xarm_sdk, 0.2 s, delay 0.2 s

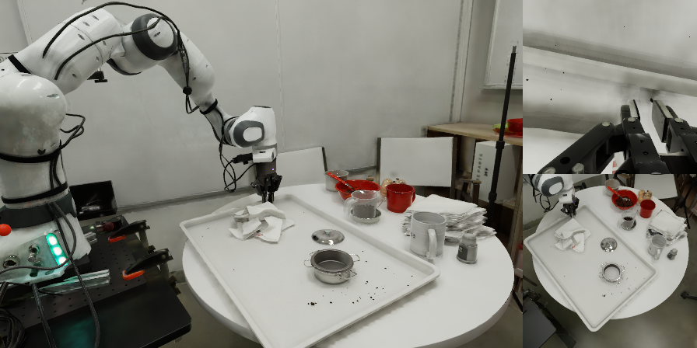R 659 133 36, -1 0 -100, 100 8 -1, 21. Camera 47 -792 485, 51 81 -29, 83 -56 -7
arm.set_servo_cartesian([659.2, 133.2, 36.4, -179.4, 0.0, 94.5])
arm.set_gripper_position(198)

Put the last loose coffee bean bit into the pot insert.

arm.set_servo_cartesian([667.0, 134.7, 22.0, -179.9, -0.3, 94.5])
arm.set_gripper_position(194)
